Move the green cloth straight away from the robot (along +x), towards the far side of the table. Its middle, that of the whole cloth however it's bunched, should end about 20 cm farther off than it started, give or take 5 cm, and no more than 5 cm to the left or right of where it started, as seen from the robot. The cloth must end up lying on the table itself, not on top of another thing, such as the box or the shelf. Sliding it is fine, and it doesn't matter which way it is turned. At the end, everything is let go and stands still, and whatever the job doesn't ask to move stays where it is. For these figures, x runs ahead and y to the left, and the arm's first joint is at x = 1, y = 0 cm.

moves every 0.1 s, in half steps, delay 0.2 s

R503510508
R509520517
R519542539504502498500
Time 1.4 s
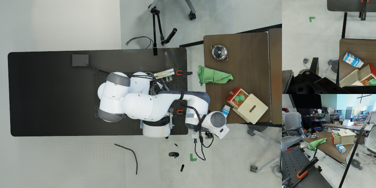C592 R592891189506598479498521598089e474804234

R533562556506504497500
R547588583508506497500
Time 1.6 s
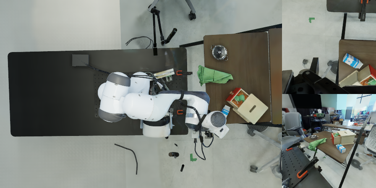C592 R592893190506598479498521598089e475804234

R555608598511506497500
R561620609514508496500
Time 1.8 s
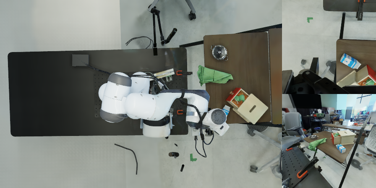C592 R595898195506598480498520598089e478803233

R561626611514508496500
R562626610514508496500
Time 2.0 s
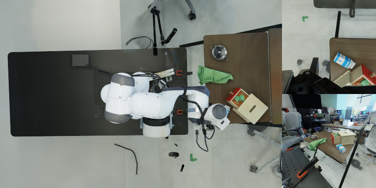C592 R599906203506598483499517598089e483802232

R562626610513508498500
R562624610513510498500
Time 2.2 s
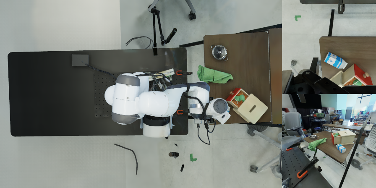C592 R602913209506599485500515599089e489801232

R564626611514510496500
R567626611514510496500
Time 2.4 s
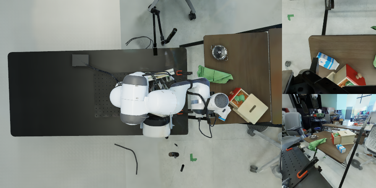C592 R606925219507599488501512599089e500800231

R570624611514510496500
R572624608514510499500
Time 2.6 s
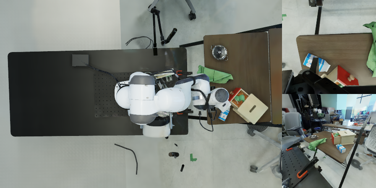C592 R610934227507599491503509600089e509801232

R572626608514510499500
R570628598511508499500
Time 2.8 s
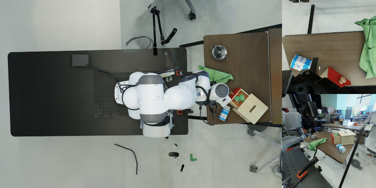C592 R613943235508599493504507600089e519803232

R566632591510508498500
R558634576507506498500
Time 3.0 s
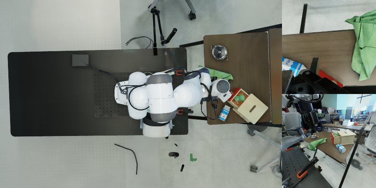C592 R617952242508600496506504600089e530806233

R551634562504504498500
R545622543
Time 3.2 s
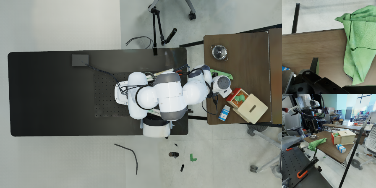C592 R619959247507600498507501600089e537810234

R540608530
R535582518
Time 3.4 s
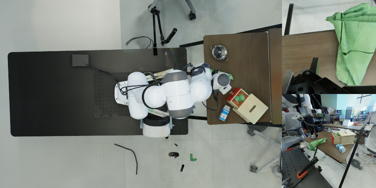C592 R621968252507600500507500600089e546815236

R532560512
R527532506
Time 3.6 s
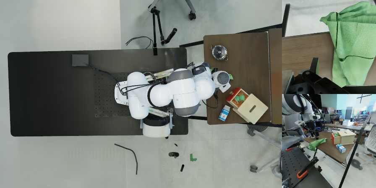C592 R623978255506600500508499600089e554822238

R523514502
R518502498
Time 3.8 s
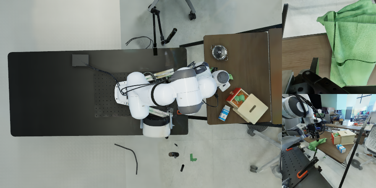C592 R624982256506600500508499600089e557824239

R515498498
R513498498
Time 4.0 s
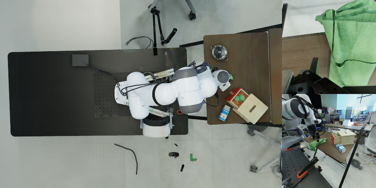C592 R625982256506600500508499600089e557825239

R508500500
R506502500
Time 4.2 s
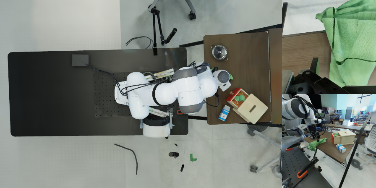C592 R626982256507600500508500600089e557825239

hold
hold
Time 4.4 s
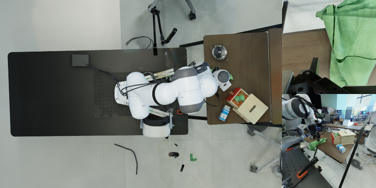C592 R626982256508600499508500600089e557826240

hold
hold
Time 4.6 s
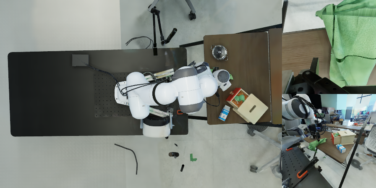C592 R627982256508600499508500600089e558826240

hold
hold
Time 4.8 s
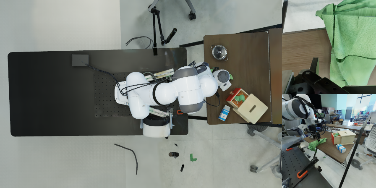C592 R627982256508600499508500600089e558826240

R494502503
R492506506
R489510509
R486512509
R483514509500502500500
R483514509
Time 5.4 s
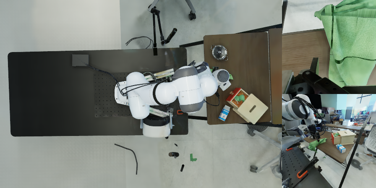C592 R626983257508600499508500600089e558826240

R482514508
R483512507
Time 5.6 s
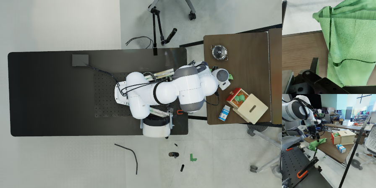C592 R626984258508600499509500600089e559827241

R482512505
R482512505
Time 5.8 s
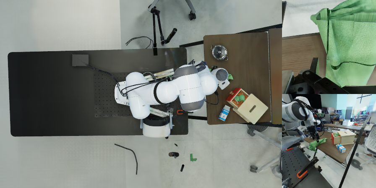C592 R625986259508600499509500600089e559828242

R481512507
R482510505
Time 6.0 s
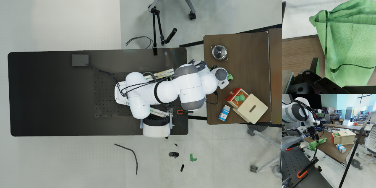C592 R624987259508600499509500600089e560828243

R482510505
R483512504
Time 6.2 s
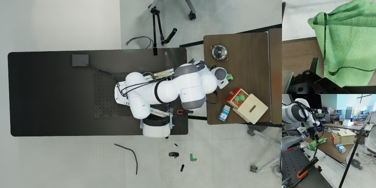C592 R624988260508600499509500600089e560829244

R483514504500502500500
R485510502
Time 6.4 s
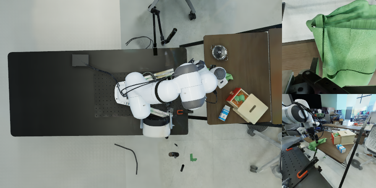C592 R623988260508600499509500600089e560830244

R485512502
R485512502
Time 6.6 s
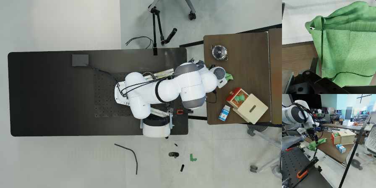C592 R623990261508600499509500600089e561830245

R485514502
R487516502
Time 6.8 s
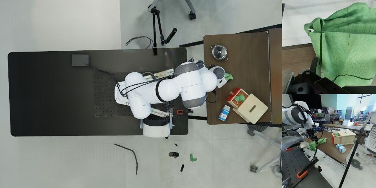C592 R622991261509600499510500600089e561831245

R489516501
R492516500
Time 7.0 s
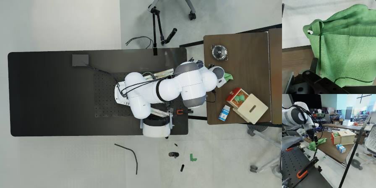C592 R622992261508600499510500600089e562832246

R493516499
R496518499
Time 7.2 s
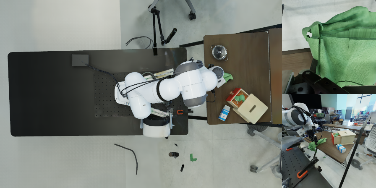C592 R621993261508600499510500600089e562832246

R499516499
R500518500
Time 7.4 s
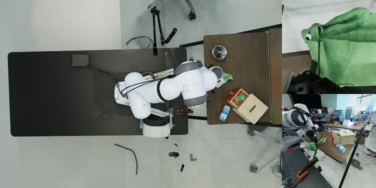C592 R621994261508600499510500600089e563833247

R500520500
R500518500
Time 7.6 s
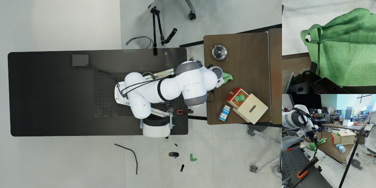C592 R621995261508600499510500600089e563834247

R500520500
R500524500
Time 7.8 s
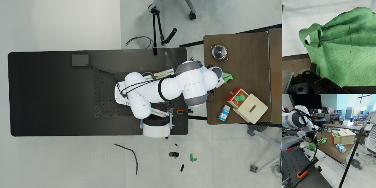C592 R621996261508600499509500600089e564835247

R500526500
R500500500
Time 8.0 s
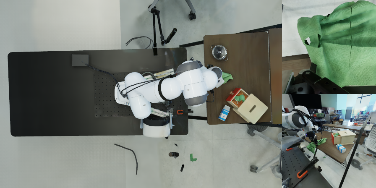C592 R621996261509600499509500600089e564835247

hold
hold
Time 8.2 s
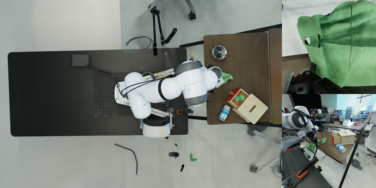C592 R621996261509600499509500600089e564835247

hold
hold
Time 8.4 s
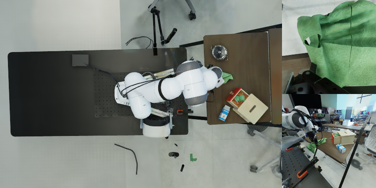C592 R621996261509600499509500600089e564835247

hold
hold
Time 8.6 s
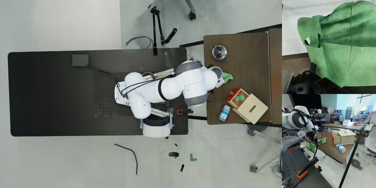C592 R621996261509600499509500600089e564835247

hold
R507504498500498500500
R518510495
R543512491500496500500
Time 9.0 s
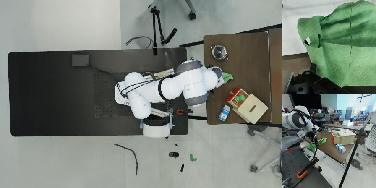C592 R621996261509600499509500600089e564835247

R564514485500492500500
R559516486500492503500
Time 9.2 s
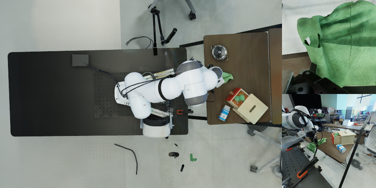C592 R623996261510600499510500600089e564835247

R559518486501490501500
R555518487501490501500
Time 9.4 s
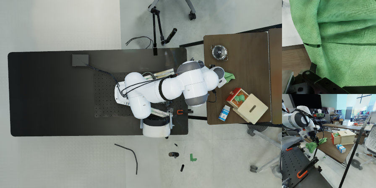C592 R627996260510599498509501600089e565836246

R550520489500490503500
R541520491502490504500
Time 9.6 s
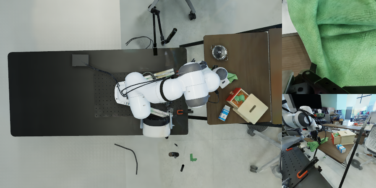C592 R631996259510599499508500600089e566838245

R535520494502490504500
R529520494502490504500
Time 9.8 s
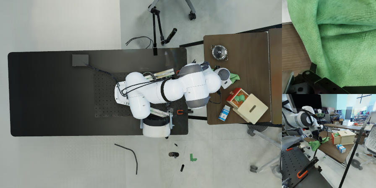C592 R635996259510599499507501600089e567839244

R525522493500492503500
R522522493500492503500
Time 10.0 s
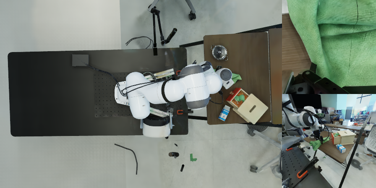C592 R637996258510599499506501600089e568840243

R515522495500492503500
R510520495502492504495
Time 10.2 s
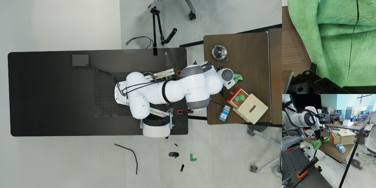C592 R639996258510599499506501600089e568840242

R504518496503494503495
R501514496503494503486
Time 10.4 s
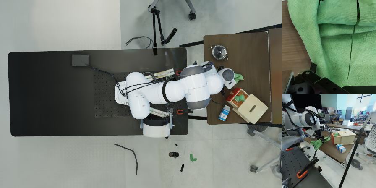C592 R640996258510599498505501600089e569841242

R494514495502494504490
R494512495502494504477
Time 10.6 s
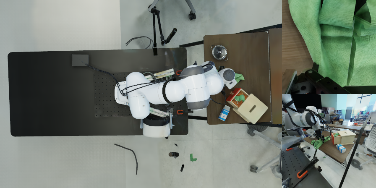C592 R641995258511599499505500600083e569841242

R486516495500494506485
R486516495500494506464
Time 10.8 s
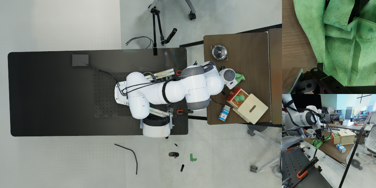C592 R642995258511599499505500600072e568840242

R480522495500494506475
R480522495500494506460
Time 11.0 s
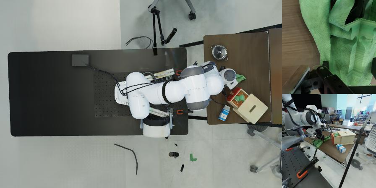C592 R643994258512599499505500600060e568840242

R477526496502494507460
R476528494500494508461
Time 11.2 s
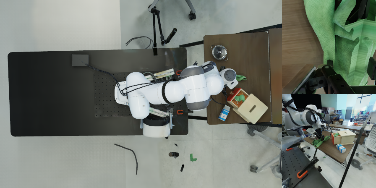C592 R643993258512599499505500600039e568840242

R473530494500494508471
R474532490500494508482
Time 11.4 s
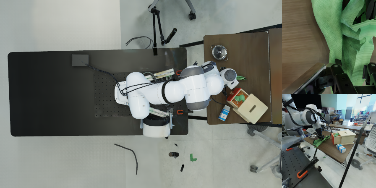C592 R643992259512599499505500600019e568839241

R471536493500494508489
R471536493500494508489
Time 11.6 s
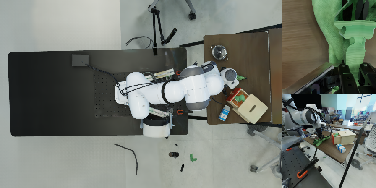C592 R644992258512599499505500600012e568839241

R471534493500494508489
R500500500500500500490
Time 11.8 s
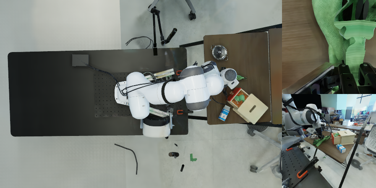C592 R644992258512599499505500600012e568839241

hold
R500498500
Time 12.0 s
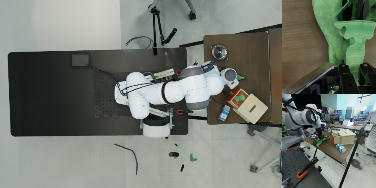C592 R644992258512599499505500600012e568839241

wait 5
R514488502500498500490
R530476503499496501490
R564476509500494503490
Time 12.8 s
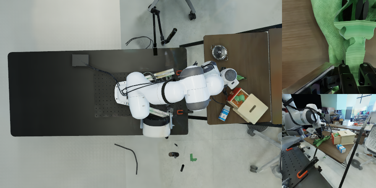C592 R644992258513599499505500600012e568839241

R591480515502494504490
R614488522504496504490
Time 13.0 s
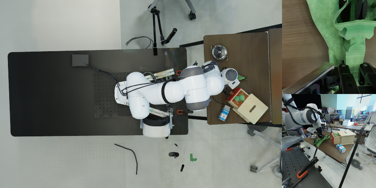C592 R647990258512599498505501600012e568839241

R623500525506500505490
R617510522507500507490
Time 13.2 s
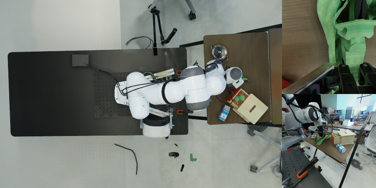C592 R652988259512599498505502600012e568840241

R606516520509496505490
R584524517507494504490
